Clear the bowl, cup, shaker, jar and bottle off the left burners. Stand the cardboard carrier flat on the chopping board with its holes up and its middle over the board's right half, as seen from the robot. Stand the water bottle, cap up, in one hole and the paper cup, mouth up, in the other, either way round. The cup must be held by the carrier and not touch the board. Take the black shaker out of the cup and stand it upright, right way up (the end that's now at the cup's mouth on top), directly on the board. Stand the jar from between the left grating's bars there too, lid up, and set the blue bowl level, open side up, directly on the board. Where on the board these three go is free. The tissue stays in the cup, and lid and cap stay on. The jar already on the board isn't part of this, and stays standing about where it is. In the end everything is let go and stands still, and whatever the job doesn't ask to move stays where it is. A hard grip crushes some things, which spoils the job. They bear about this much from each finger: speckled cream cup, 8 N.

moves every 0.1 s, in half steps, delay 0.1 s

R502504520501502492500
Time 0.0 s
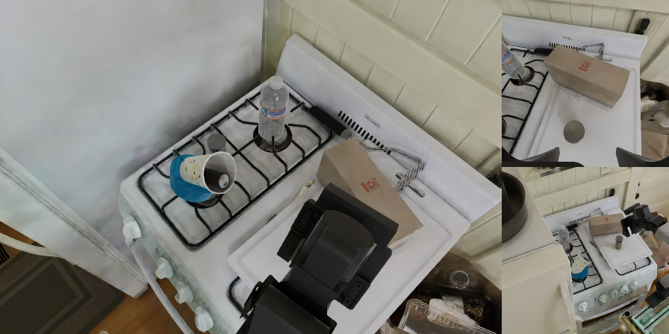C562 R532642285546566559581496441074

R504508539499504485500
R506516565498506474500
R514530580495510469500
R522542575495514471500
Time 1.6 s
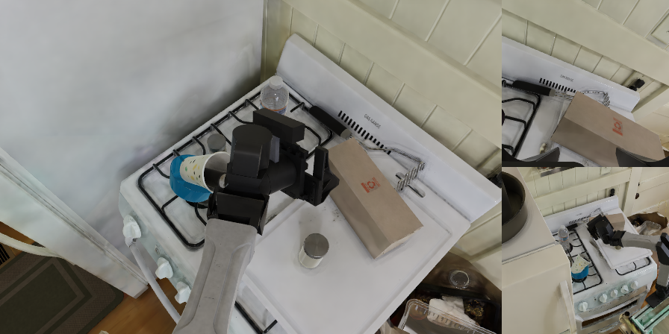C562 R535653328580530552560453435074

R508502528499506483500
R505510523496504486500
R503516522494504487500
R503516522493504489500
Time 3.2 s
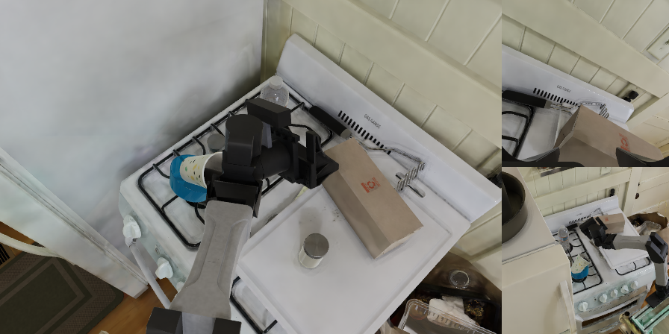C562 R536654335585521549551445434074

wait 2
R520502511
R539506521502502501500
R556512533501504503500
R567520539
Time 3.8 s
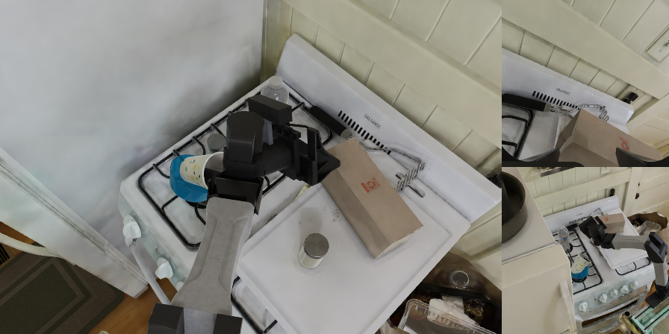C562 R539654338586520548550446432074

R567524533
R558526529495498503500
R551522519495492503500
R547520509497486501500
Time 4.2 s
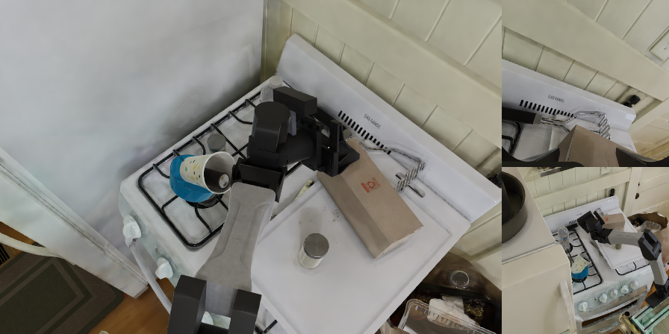C562 R549656342587520546549446431074

R544516481497478501500
R543512459499470502500
R539512439497468503500
R536486436502468501500
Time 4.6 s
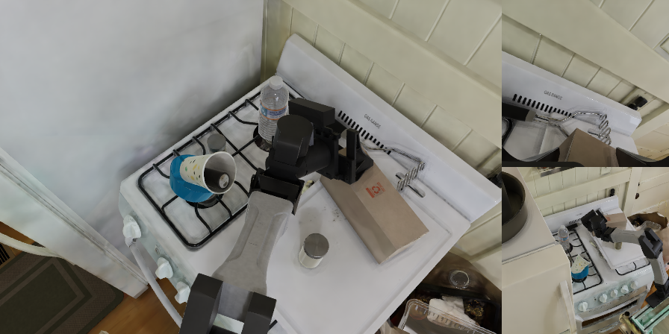C562 R556662336582523552555445438074

R533474444506470500500
R527478450504470499500
R517474461504472499500
R507468466503474499500
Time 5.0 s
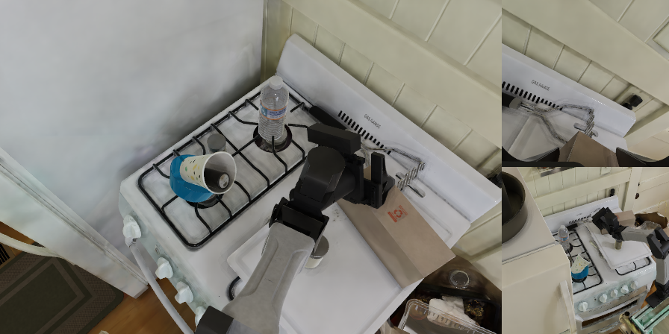C562 R563659327576523560562446443074

R487440475503482503500
R473418479503488505500
R476434465502498520500
R487454449503508535500
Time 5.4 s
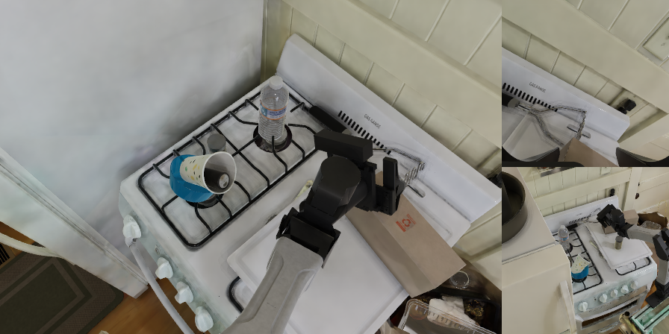C562 R563650323574522564564447444074

R491486436502514547500
R496514427498518556500
R496530421497522560500
R490530421497522562500
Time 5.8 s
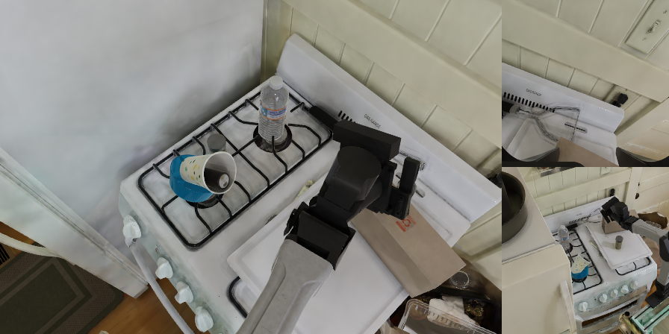C562 R565645316574534558567462437074

R485526424498520563500
R481522429500518559500
R481524443499514548500
R476532450498512546500
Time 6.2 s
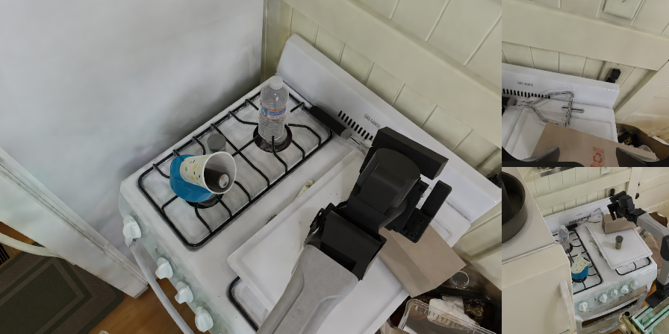C562 R567644307571548551566478428074

R476534458497510541500
R480532464498508537500
R486530466498508533500
R486530472496506530500
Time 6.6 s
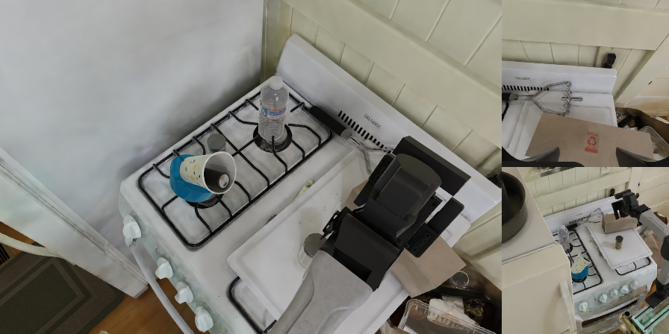C562 R566644302567557548565487425074

R485530474497506528500
R487526477499506529500
R488524473499506529500
R490520478499506523500
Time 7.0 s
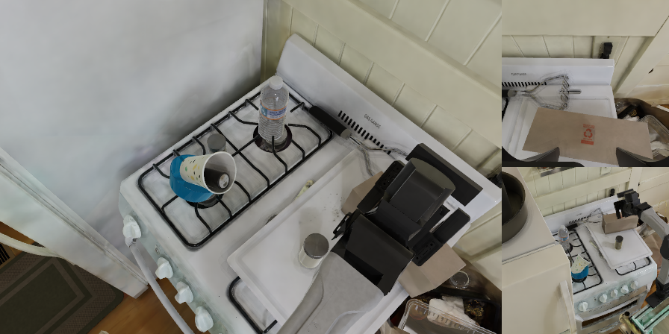C562 R566646300563563546563492423074

R487520483498504518500
R485520489497502516500
R486518491498500514500
R489516494498500512500
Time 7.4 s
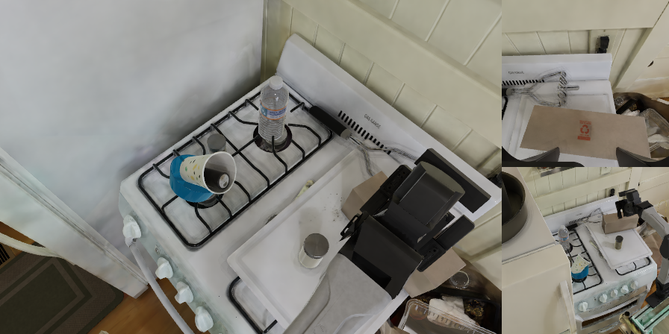C562 R566646298562565545562494422074

R489516494499500510500
R492512493499500508500
R496510494500500506500
R499506496
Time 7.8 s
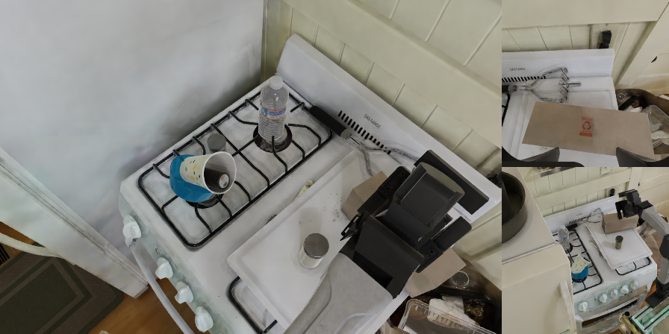C562 R565647298559567545563496422074

R499504497
hold
hold
hold
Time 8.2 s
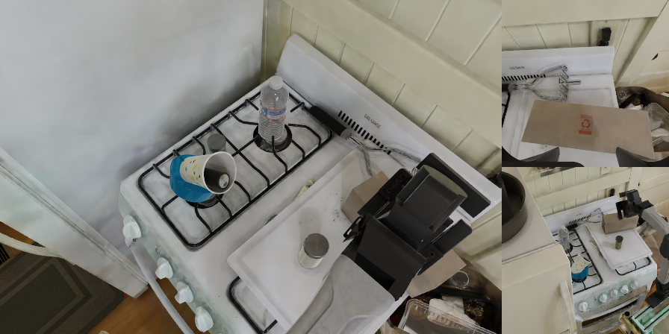C562 R565648298558568545563497422074

R506504502500502500500
R510508501500504500500
R515512501500506500500
R519512500501508498500
R521510501501510498500
R521506501501510496500
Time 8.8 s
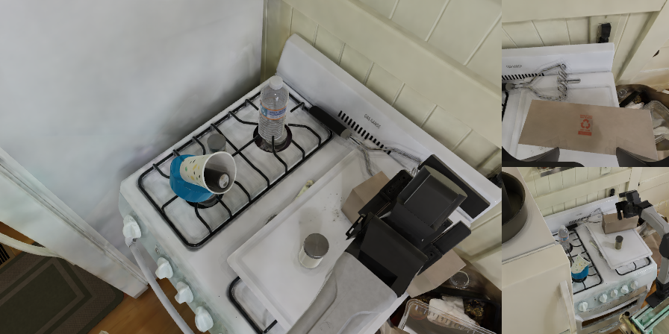C562 R566650298558569543561498421074

R525506502502510494500
R527504500502510494500
R529502501502512492500
R532506500502512492500
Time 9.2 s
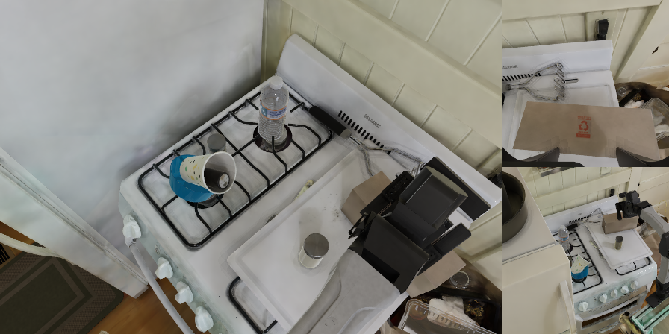C562 R567652298558570541559498419074

R531504502502512492500
R529502501502510492500
R525508500500508494500
R521510501501508492500
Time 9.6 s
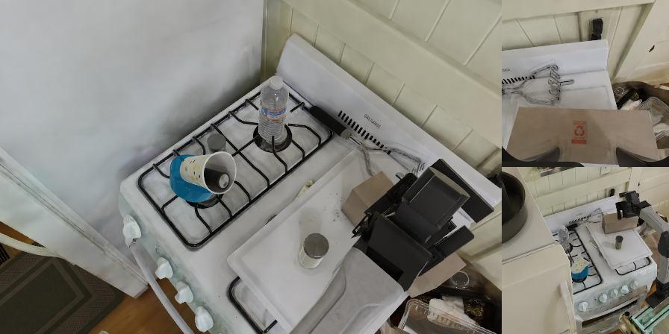C562 R569654298560570539556498417074

R517512499502506492500
R515512501502506494500
R511514499502504494500
R511514497502504494500
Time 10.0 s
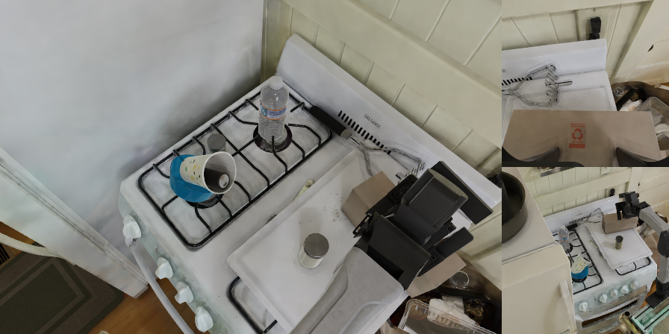C562 R570655298561569539556498417074

R509520497499504496500
R504522493
R500500500500500500500
R500500500
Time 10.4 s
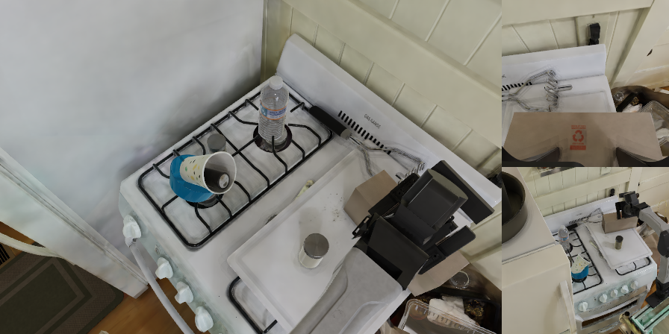C562 R572655299563567540555498416074

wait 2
R499506497
R497512497
R485512489497500503500
R473512481496500507500
R453514470492500512500
R434516457488500517500
R421524447484500522500
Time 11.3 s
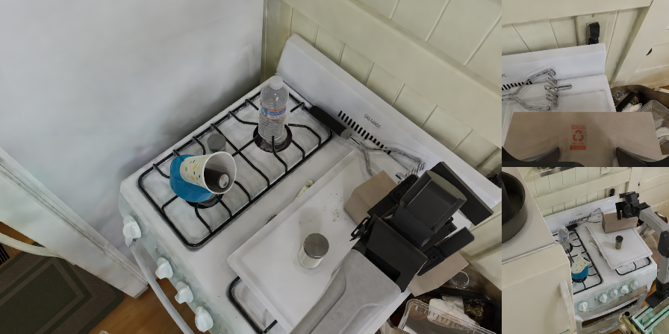C562 R570655298562568540555499416074

R414532442483502526500
R413544444481500525500
R414552447481500525500
R431572459480500529500
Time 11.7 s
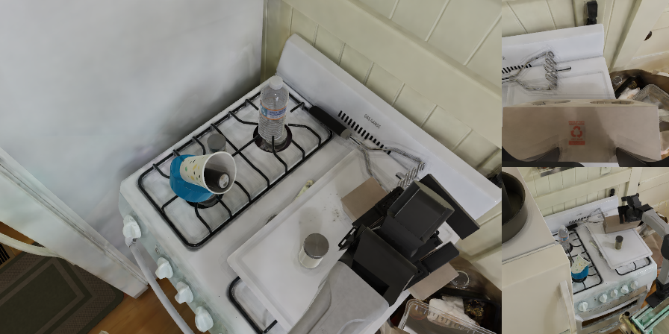C562 R561657291556575535554499416074

R449590469479500531500
R454560474484500524500
R454524474489500513500
R456452475501500498500
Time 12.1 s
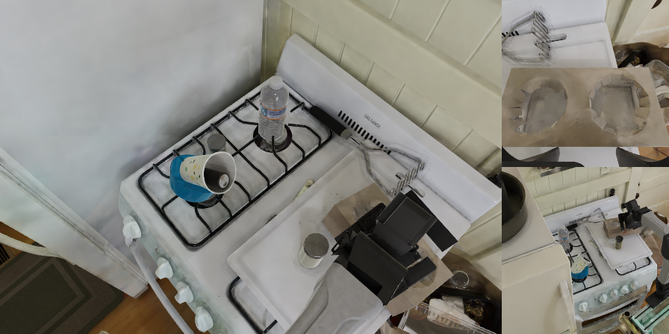C562 R554667287546585527554498416074

R460394481511498485500
R469396486512498483500
R484416493512500483500
R495456496506500489500
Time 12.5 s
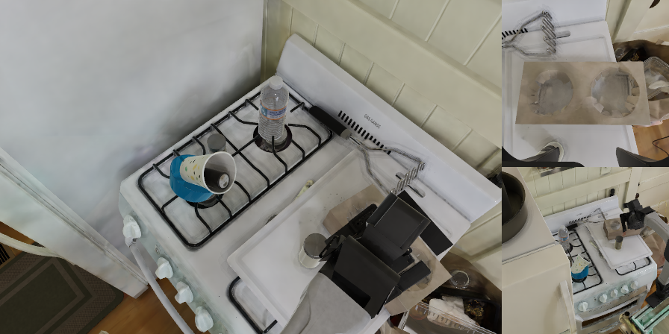C562 R549655285549581532555500416074

R496486494
R497492497
R499490497
R500490500
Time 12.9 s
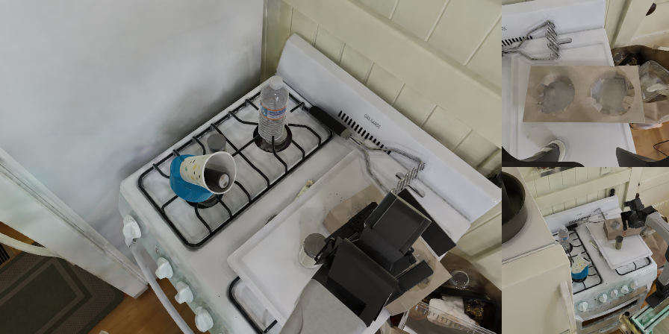C562 R549655284549581532555500416074

R500490500
R500490500
R500490500
R500490500
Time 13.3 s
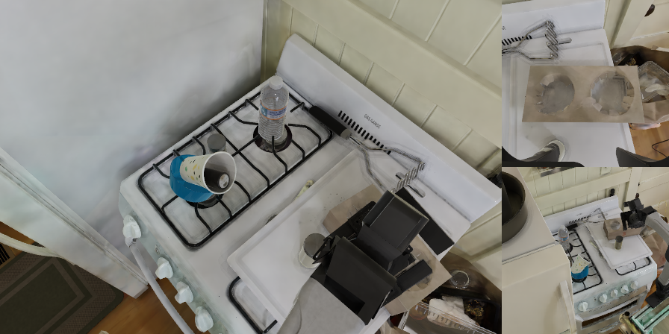C562 R549655284550581531555499416074

R500490500
R500492500
R500494500
hold
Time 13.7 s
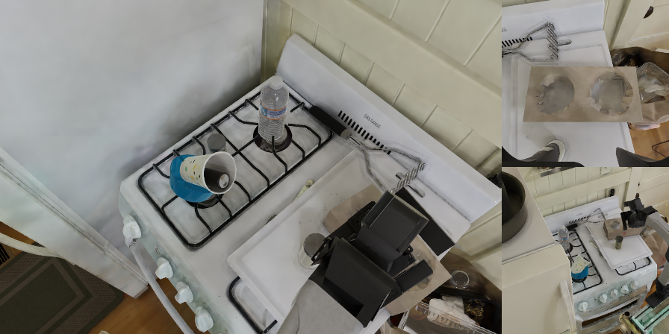C562 R549654284550580532555499416074

hold
hold
hold
R493498508502492501470
R487496515504484501470
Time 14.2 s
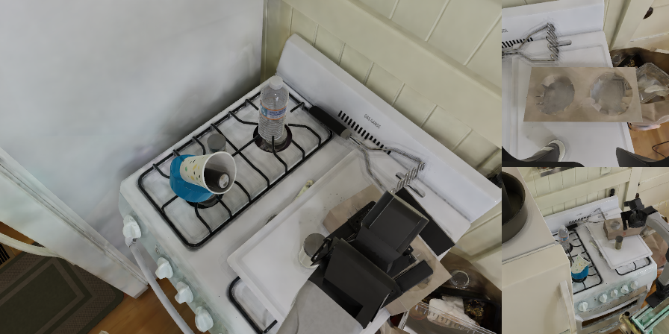C562 R549654284550580532555499416061

R472494529506470502483
R462490540507458504505
R452488550511448506500
R449488553510444508500
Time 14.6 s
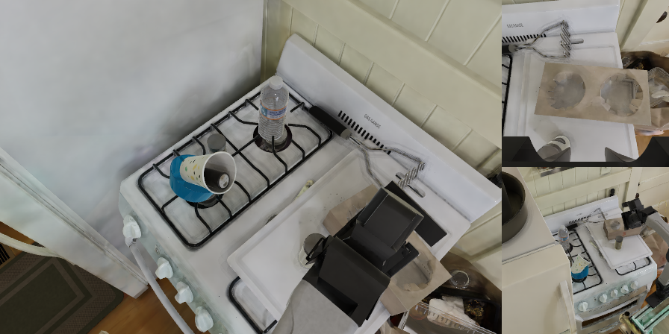C562 R545652288544580540566501425044

R445490552510440508500
R443488553510438508500
R441494550510438509500
R440498550507438511500
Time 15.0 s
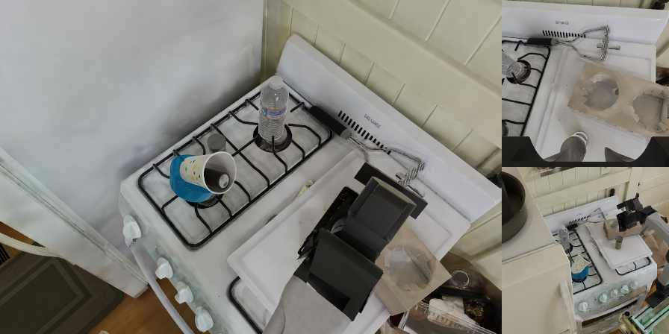C562 R537648295530577556584506446044

R440506550506438513500
R440512550504438514500
R440522548502438513500
R441524546502438513500
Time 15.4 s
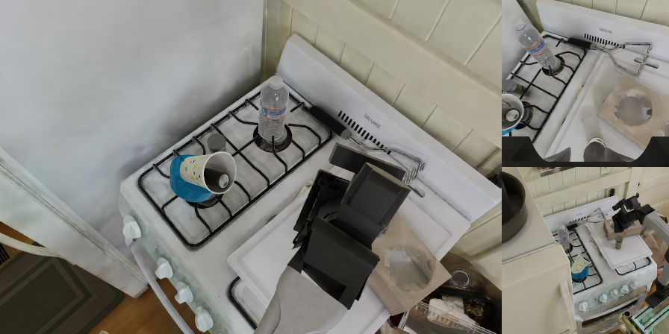C562 R530645302511574566596510472044

R441528544504438512500
R442530542504438512500
R444536543507438511500
R446538543508438509500
